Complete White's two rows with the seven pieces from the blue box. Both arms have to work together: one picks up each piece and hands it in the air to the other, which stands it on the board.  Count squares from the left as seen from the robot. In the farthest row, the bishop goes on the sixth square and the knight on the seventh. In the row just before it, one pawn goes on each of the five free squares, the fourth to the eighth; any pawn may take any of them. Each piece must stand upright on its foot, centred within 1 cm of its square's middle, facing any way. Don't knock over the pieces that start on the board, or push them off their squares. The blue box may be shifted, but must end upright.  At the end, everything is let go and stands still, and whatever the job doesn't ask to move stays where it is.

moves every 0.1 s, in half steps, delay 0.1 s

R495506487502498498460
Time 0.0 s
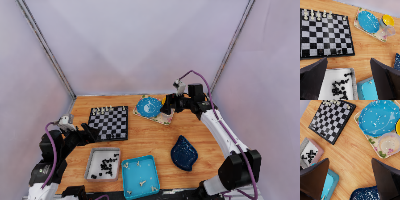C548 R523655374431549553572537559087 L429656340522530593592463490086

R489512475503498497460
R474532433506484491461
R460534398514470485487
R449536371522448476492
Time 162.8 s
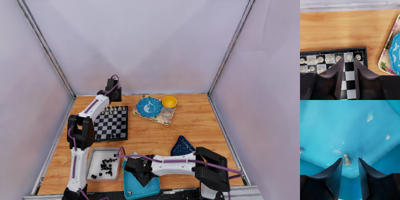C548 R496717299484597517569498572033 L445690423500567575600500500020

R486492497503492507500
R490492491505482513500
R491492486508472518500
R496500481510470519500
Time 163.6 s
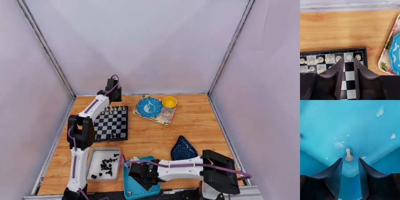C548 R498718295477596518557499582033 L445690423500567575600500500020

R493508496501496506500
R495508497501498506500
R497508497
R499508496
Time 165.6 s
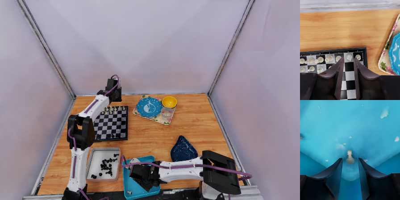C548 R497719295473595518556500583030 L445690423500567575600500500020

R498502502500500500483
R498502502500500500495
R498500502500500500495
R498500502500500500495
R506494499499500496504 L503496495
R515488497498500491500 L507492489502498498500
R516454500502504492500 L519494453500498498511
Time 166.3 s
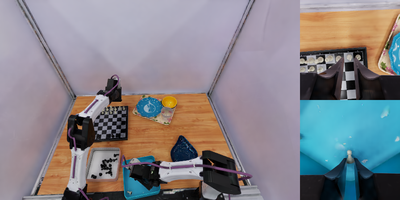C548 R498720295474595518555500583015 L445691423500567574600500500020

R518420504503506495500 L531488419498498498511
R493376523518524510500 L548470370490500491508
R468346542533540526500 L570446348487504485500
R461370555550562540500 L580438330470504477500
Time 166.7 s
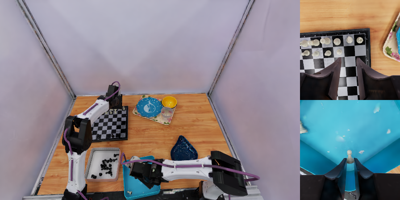C548 R499712295474595519556499583015 L445698412499573568600501500030

R463406561561580549500 L576454310449504470500
R473448564567588548500 L568472302423498468500
R470468567568592553500 L559490286402496469500
R468478569563582547500 L560488284390488477500
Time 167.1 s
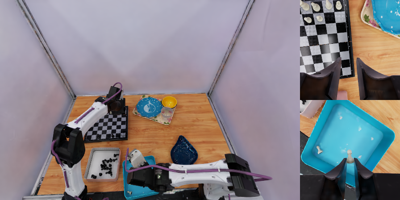C548 R491696300464578552578495562015 L457688386511584554599487499030

R464486568556572542500 L565474287387484482500
R472488559542554530500 L568480292387478492500
R474482550530536523500 L567492290384474504500
R477470536520524519500 L562496291394474513500
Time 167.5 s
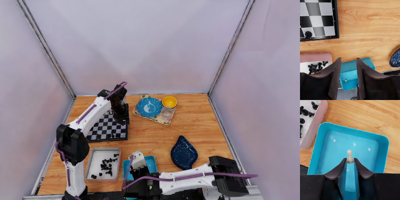C548 R488698306473560575593494537015 L467684363519597516597479512030

R480466526517516516500 L563488297408474518500
R483472521513512513500 L559490306428480518500
R490480518512510509500 L554498317443484518500
R492482519511510507500 L533516346458488515500
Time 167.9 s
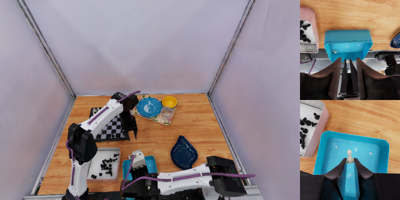C548 R486696308473556579594498533015 L479686339514597481596491525030

R494484517509510504500 L516512378473492510500
R494486515507508504500 L505500423487492505500
R498488510505506503500 L501492451493494503500
R503494505 L499488469493496503500
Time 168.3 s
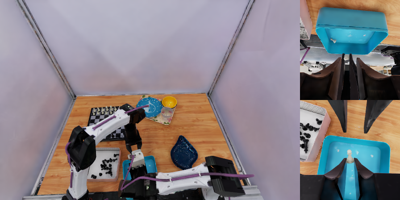C548 R484694309474552581595499531015 L482690323509595470596499528030

R503498503 L496486472493498503500
L494484474491498502500
L492484472491500504500
L492482472491500504500
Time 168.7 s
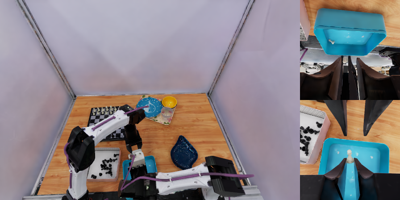C548 R484693310475551582596500529015 L483691323511595471596498529030

L492482472491500504500
L492482472491500504500
L491484475491500504500
L492490482493500505500
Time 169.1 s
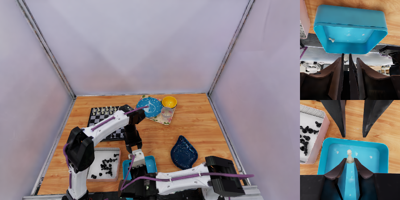C548 R485694310475551582596499529015 L483690321511595470596499530030

L494498490495500503500
L497500497
hold
hold
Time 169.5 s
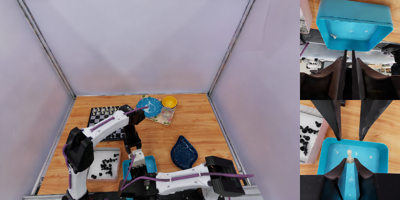C548 R485694310475551582596499529015 L482689319509594467595501530030

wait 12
L503510495
L505518487502498498500
L505516487
L509510486
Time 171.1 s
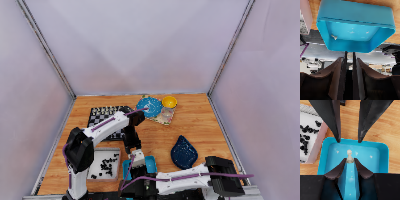C548 R485694310475551582596499530015 L481691318508594466596502529030

L512502491505498495500
L510504490505498497500
L509504488
L511506488
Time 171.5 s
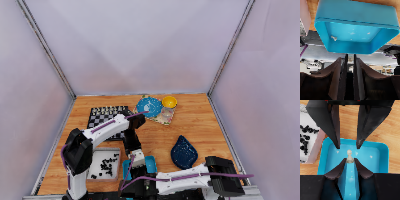C548 R485694310475551582596499530015 L482693316508594467596502529030

L508502492
L506500491500498498500
L506500491
L504498493
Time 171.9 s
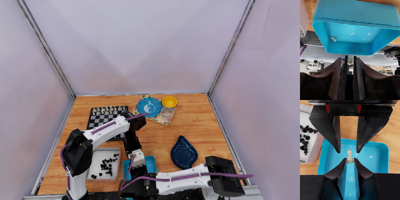C548 R485694310475551582596499530015 L482694314508594467596502529030

L506496493
L507494497
L507494497
L505494497
